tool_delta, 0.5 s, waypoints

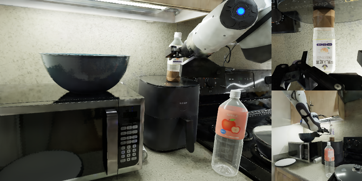R 178 11 697, -7 29 96, -100 -1 -7, 88. Camera 415, 1 20 98, 100 -3 0

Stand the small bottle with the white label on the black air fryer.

R493496477502499500499
